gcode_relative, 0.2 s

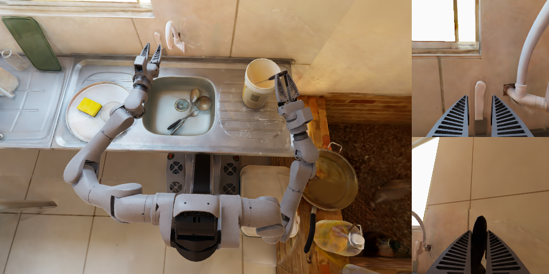R 531 -313 633, 86 36 36, 38 -93 1, 28. L 725 244 555, 99 -10 -9, -10 -99 0, 44. Camera -16 -23 1402, 34 1 -94, 4 -100 0

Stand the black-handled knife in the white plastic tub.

T1 G91 G1 X-0.7 Y-0.2 Z-14.7 A0.0 B0.0 C0.0 S0.0
T2 G91 G1 X0.0 Y0.0 Z0.0 A0.0 B0.0 C0.0 S44.3
